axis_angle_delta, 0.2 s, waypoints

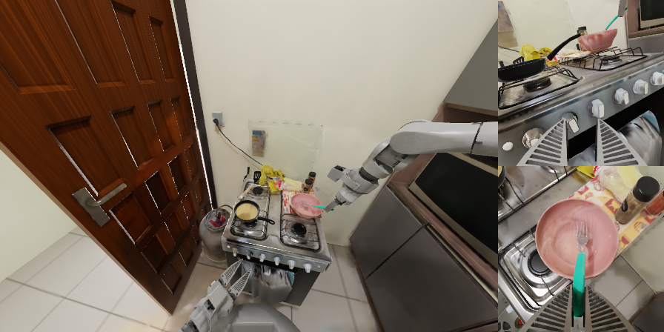R 502 -341 155, 25 14 -96, 60 -80 4, 14. L 339 41 -24, 77 -60 -22, -64 -74 -21, 38. Base. Camera 51 25 665, 85 -1 -53, 0 -100 0

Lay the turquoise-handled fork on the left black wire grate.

right position: -0.4 0.1 0.9; rotation: 0.13 0.99 -0.11 0.5; gripper: 0.8
left position: 0.0 0.0 0.0; gripper: 4.0
base: 0.0 0.0 0.0
